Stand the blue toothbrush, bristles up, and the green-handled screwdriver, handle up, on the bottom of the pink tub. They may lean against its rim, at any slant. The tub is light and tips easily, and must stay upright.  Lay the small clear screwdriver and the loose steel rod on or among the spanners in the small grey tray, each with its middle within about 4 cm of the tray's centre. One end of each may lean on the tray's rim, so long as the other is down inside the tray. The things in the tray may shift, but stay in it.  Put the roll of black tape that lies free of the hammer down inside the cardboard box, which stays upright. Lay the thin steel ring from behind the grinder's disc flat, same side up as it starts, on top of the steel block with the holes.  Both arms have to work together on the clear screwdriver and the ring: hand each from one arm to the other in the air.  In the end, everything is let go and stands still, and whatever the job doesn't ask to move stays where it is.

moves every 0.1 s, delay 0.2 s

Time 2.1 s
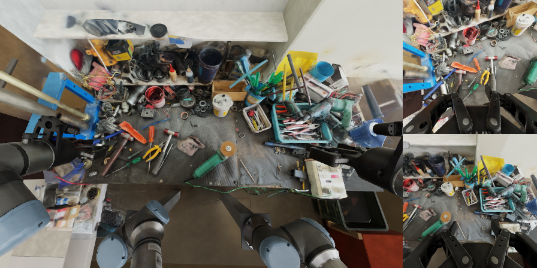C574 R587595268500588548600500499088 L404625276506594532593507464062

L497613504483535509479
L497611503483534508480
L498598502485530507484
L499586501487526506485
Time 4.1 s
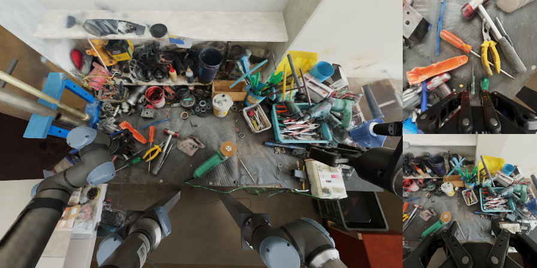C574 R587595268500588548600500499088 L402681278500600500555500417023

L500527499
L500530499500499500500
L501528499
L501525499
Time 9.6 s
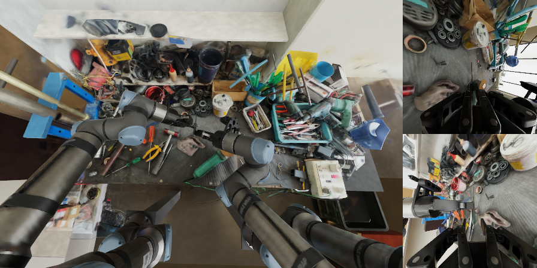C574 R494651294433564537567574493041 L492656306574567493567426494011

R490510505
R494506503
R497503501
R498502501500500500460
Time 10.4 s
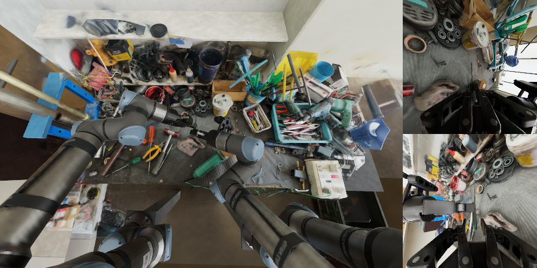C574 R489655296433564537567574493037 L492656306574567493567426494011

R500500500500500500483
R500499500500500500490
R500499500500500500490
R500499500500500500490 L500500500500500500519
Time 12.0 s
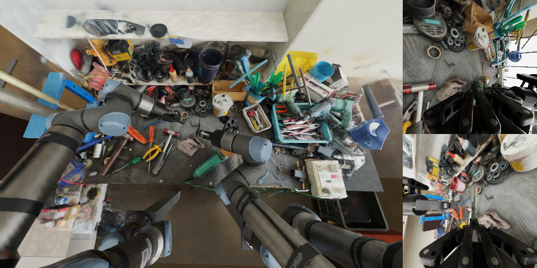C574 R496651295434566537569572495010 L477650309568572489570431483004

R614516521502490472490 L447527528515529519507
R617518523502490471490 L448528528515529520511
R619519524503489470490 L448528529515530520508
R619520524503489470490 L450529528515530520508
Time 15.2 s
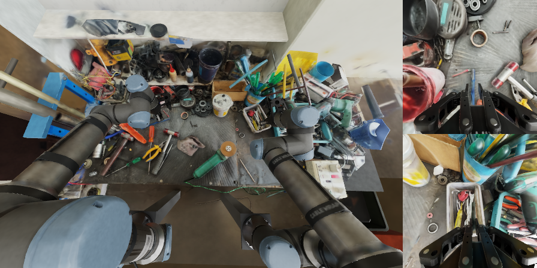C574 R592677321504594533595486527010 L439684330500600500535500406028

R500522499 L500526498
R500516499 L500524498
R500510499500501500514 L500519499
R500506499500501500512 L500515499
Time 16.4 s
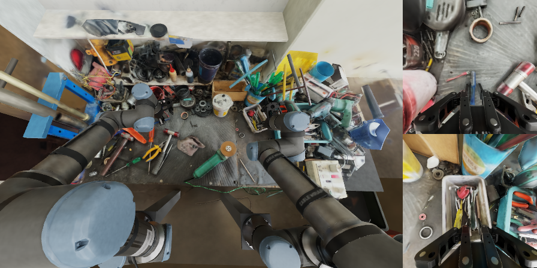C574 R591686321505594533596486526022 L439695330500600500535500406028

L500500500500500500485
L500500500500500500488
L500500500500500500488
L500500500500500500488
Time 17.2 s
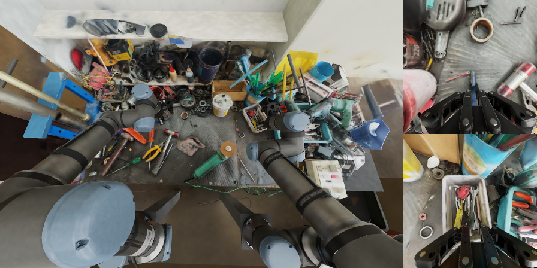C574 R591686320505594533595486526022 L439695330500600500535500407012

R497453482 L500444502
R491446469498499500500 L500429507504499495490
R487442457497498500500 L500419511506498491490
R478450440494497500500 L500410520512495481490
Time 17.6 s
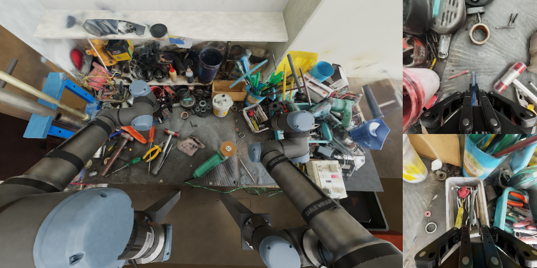C574 R591680318505594533595486526022 L439688329501600499535499407011

R471460426492495500500 L500404528517493472490
R467473414490494500507 L501401537522491464490
R464483407489493500507 L500399543525489458490
R465492402488492500510 L500400547527489454490
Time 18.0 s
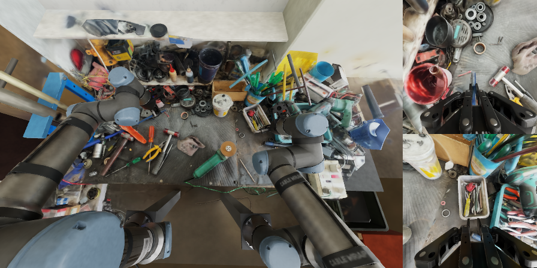C574 R586667305504596529595487529022 L439669333514599508539501408011

R467499399488492500510 L499400550529488452490
R470506398488492500509 L498411556529488451490
R472511397488492500506 L497424561529487451490
R475521401487492500507 L496445565528488453490
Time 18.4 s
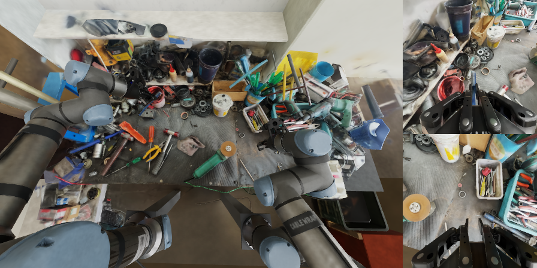C574 R577664282502598520593491536030 L440646345547583530549504413011

R477530405487492500506 L495465568526489456490
R483538424488492500506 L496482559521492464490
R487543441489493500505 L497493549517494471490
R492540461492494500500 L498499535512496479490
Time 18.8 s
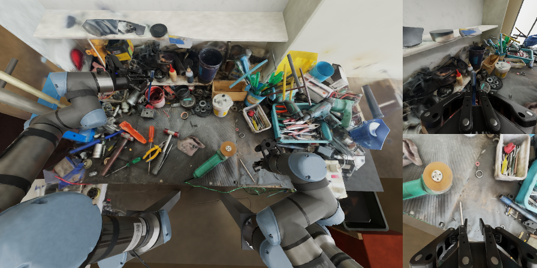C574 R571668259501600509590495543035 L440631361569549553560502420011

R495535476494496500500 L498501525509497485490
R497526487496497501500 L499502516506498490490
R498519493497498500500 L499501511504499494490
R499512496 L499500506502500496490
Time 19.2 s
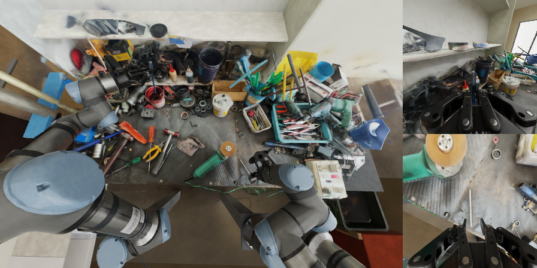C574 R568678247500600502588499548039 L439630371575528560563498423011

R500507498 L499500504
R500504499 L499499502
R500502499 L499499501
hold
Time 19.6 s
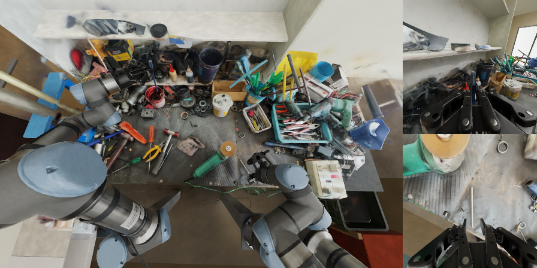C574 R568681246500600500587500549039 L439631373575524561563497423011

hold
hold
hold
hold
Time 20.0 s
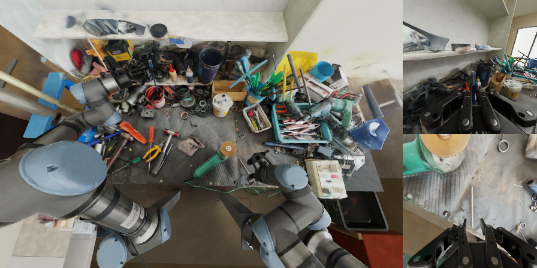C574 R568682246500600500587500549039 L439631373576523561563497423011

hold
R500503500 L500506500
R500507500 L500512500
R500514500 L500524500
R500521500 L500535500
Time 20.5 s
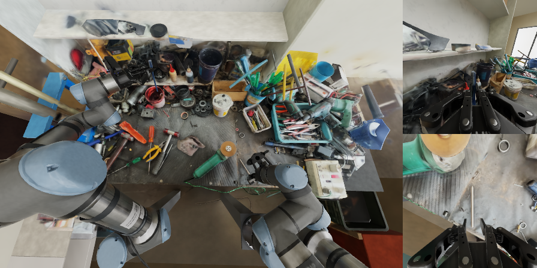C574 R568682246500600500587500549039 L439631373576523561563497423011

R500526499 L500543500
R501529499 L500547500
R501527499 L500547500
R501525499 L500546500
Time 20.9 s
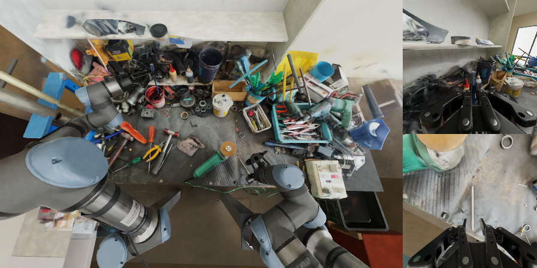C574 R568686246500600500587500549039 L439638374576523561563498423011

R501520499 L500542500
R501515499 L500538499
R500511499 L500532499
R500507499 L500526499
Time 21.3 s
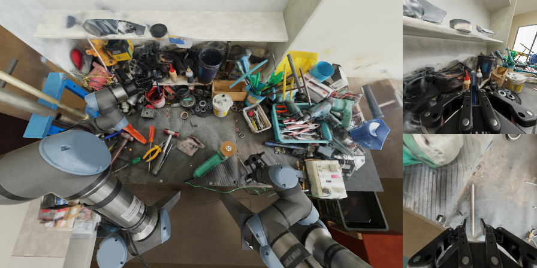C574 R568692246500600500587500549039 L439648374576523561563498423011

R500504500 L501520499
R500502500 L501515500
R500501500500500500461 L501511500
R500501500500500500461 L500508500
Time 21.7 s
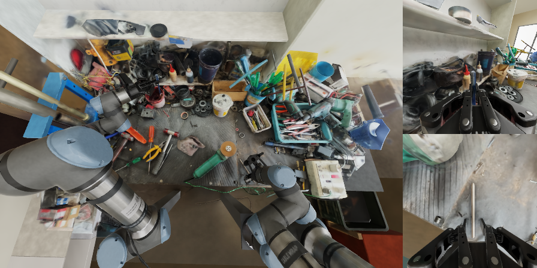C574 R568694245500600500587500549039 L439654373576523561563498423011

R500501500500500500461 L501505500500500500522
L501504500500500500522
R500500500500500500470 L501502500500500500522
R500500500500500500485 L501502500500500500522
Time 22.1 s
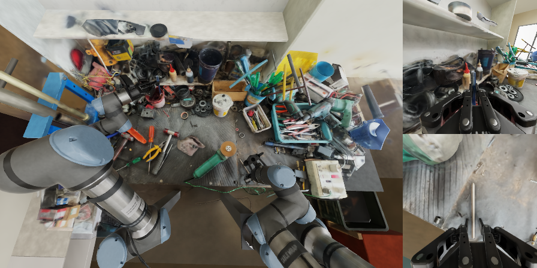C574 R568694245500600500587500549023 L439656373576523561563498423011

R500500500500500500492 L500501500500500500513
R500500500500500500492
R500500500500500500492
hold
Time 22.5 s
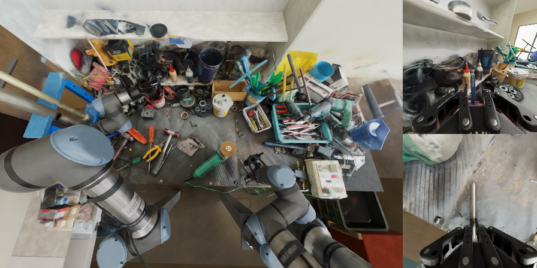C574 R568695245500600500587500549009 L439657373576523561563498423033

hold
R500492500 L494498494
R500485500 L487496488
R500470500 L473491475499500501500
R500458501 L460486464
R502448506 L453483453497500505500
R503441511 L449483444495501508500
R508443526502502499492 L449483434491502514500
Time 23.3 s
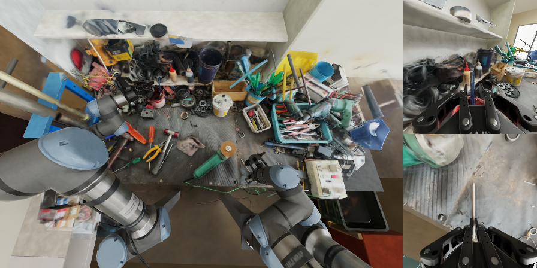C574 R568689245500600500587500549009 L434656369575524561563497423034

R513447540502503499492 L450485426488503518500
R518458557503505498492 L451487415485504523500
R522468569504506497492 L451488406483505526500
R525477578504506497492 L456494397481506529506
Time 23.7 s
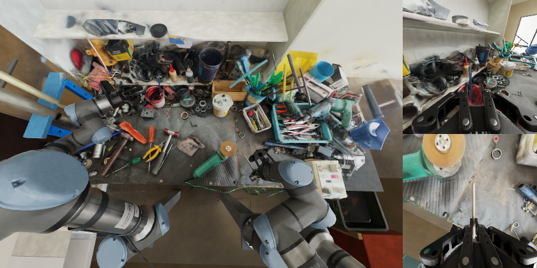C574 R569676251501600501588499548009 L420652355573536559563499422034

R526482583505506496492 L460499391479506531506
R527485586505507496492 L470509387478506532507
R527487587505507496492 L478517386478506532507
R528488588505507496492 L487526386478506532500
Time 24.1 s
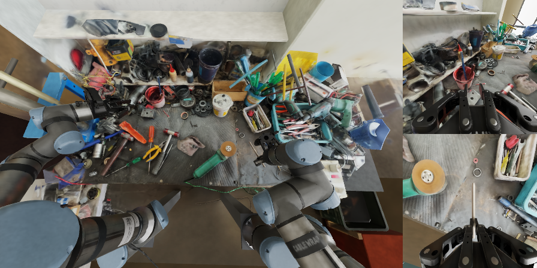C574 R575669268504600504590495544009 L409650333563560549560502420036

R528488588505507496492 L493532387479506532500
R527490587505507496492 L497536388479505531500
R526492586505507496492 L499538389479505531500
R522501583505507496492 L500544394479505532506
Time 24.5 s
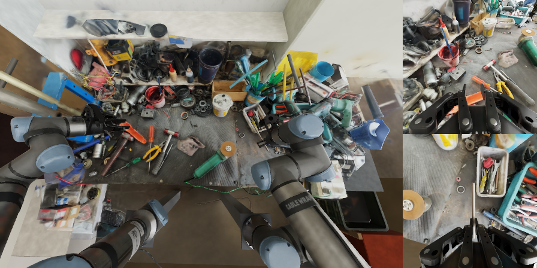C574 R581666289507599507592491538009 L405656306546583533555503416040

R518509580505507496492 L501549400479505532506
R512517568504506497492 L500552419481505530507
R507522556504505497492 L500553437483504526507
R503522541503504498492 L499546459487503521500
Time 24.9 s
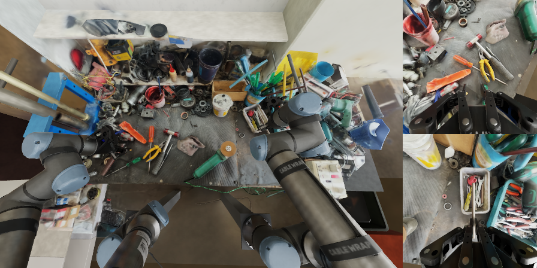C574 R587666309511599511594486533009 L405666280523596515551502414043

R500520529502503498492 L499539474490503516500
R500515519 L500529485493502511500
R499511512 L500521492495501507500
R499507508 L500513496497501504500
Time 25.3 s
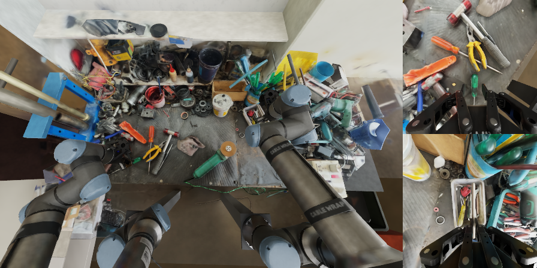C574 R588671320513598513594483529009 L405678268505600503548501412047

R499504505 L500507498
R499502503 L500504498
R500500502 L500502499
hold
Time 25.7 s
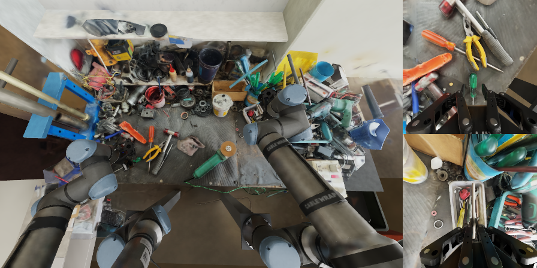C574 R588673322514598513594483528009 L405681267500600500547500412047

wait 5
R500508500 L500503500
R500515501 L500507500
R499524501 L500514500
R499531501 L500520499
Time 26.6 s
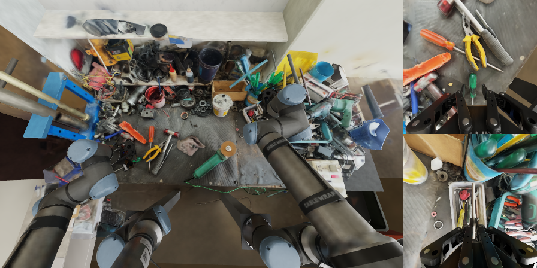C574 R588673322514598513594483528009 L405682267500600500546500411047

R499530501 L500525499
R499528500 L500527499
R499521500 L500526499
R500515500 L499524500
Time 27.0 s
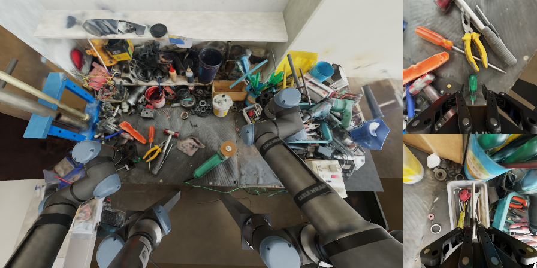C574 R587679323514598513594483528009 L405686267500600500546500411047

R500510499500501500514 L499519500
R500506499500501500512 L499515500
R500504499500501500512 L499511500
R500502499500500500512 L499507500
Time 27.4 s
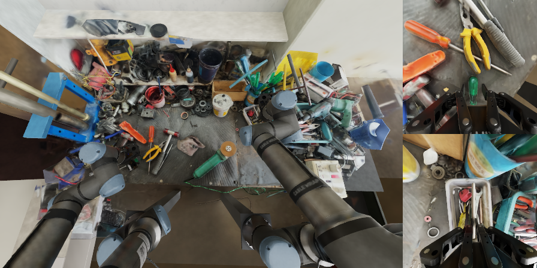C574 R587683323514598513594483528009 L405692267500600500546500411047

R500502499500500500510 L499504500
L500502500
L500501500500501500460
L500501500500501500460
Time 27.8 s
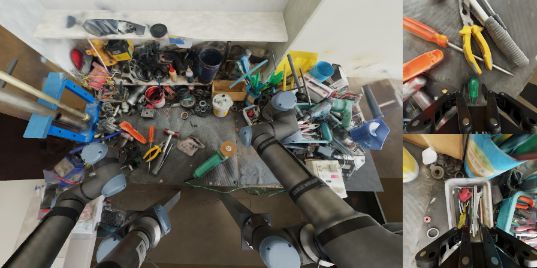C574 R587684323514598513595483527021 L405694267500600500546500411047

L500501500500501500460
hold
L500500500500500500467
L500500500500500500474
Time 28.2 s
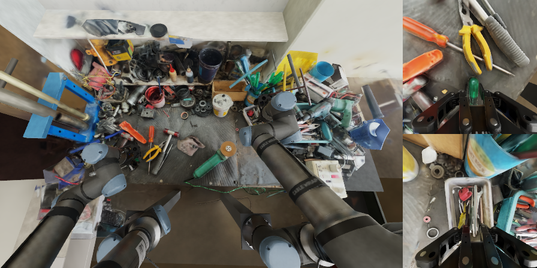C574 R587684323514598513595483527021 L405694267500600500546500411029

L500500500500500500474
R499494500 L504497502501500499474
R498490499 L509494505501500497490
R497480498 L516484508504500493490
R496471497 L521473511506500488490
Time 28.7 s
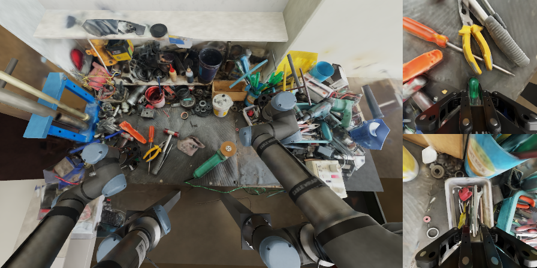C574 R587684323514598513595483527021 L405694267500600500546500411026

R494465495500499500500 L519456511510500482490
R492461494500498501500 L515443510512500478490
R485462489499492501500 L507425506513499477490
R479463486498487501500 L500411503513499477490
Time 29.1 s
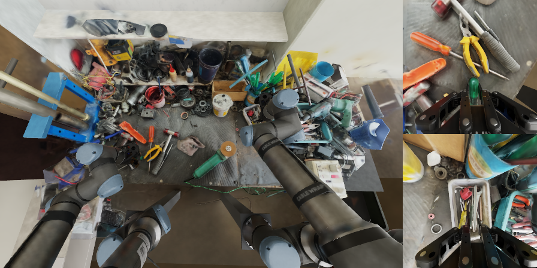C574 R586679322514598513594483528021 L409689268510599504545499411026

R473471482497481501508 L497405517514493479490
R469478479496476502508 L496403530514487481490
R467488478495473502513 L499415556514478484490
R466495477494471502513 L502428576513470487490
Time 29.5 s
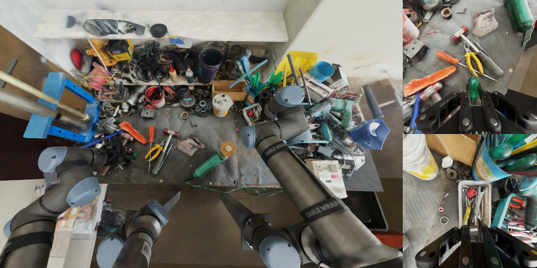C574 R582670319512598512592484537021 L410670271528595514547499412026

R467501477494470502513 L504440592512464489490
R468505478494470502509 L507449602512461490490
R470508480494470502511 L508452607512461489490
R472511481494470502509 L509452609513462489490
